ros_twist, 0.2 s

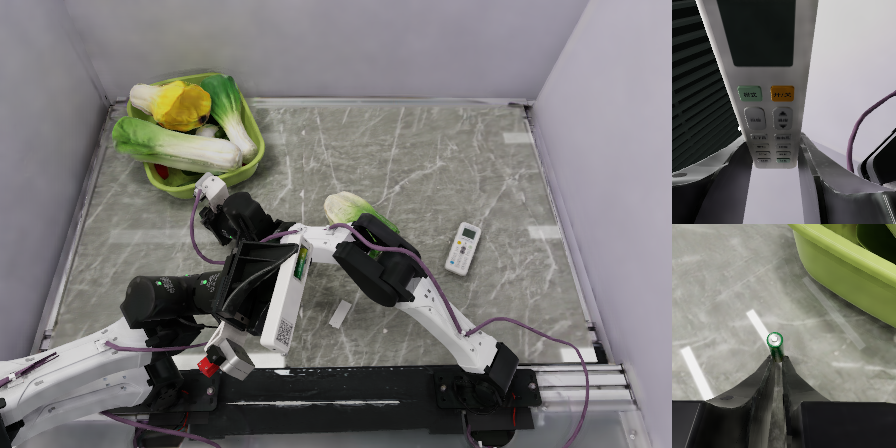R 369 268 33, 51 79 -33, 84 -55 0, 9. L 86 46 402, -15 -85 50, -9 -49 -87, 35. Camera -186 11 961, 51 -3 -86, -2 -100 3

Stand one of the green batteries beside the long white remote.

right_twist: {linear: {x: -0.001, y: 0.000, z: -0.005}, angular: {x: 0.00, y: 0.00, z: 0.00}}
right_gripper: {position: 0.002}
left_twist: {linear: {x: 0.000, y: 0.000, z: 0.000}, angular: {x: 0.00, y: 0.00, z: 0.00}}
left_gripper: {position: 0.000}
